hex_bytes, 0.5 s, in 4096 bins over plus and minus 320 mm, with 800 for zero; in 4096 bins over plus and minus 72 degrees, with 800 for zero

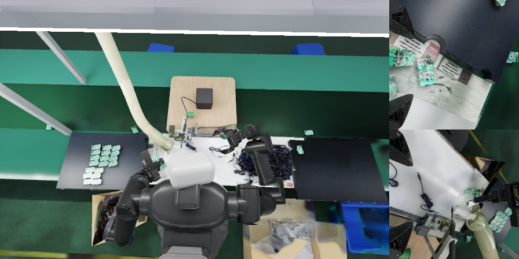R 108 1162 391, -69 72 -2, -39 -34 86, 92. L -300 1361 327, -22 86 46, 90 0 43, 92. Camera 1407, -1 92 39, 100 1 0

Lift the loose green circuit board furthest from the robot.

80080080080080080000083483084D8437DD783189
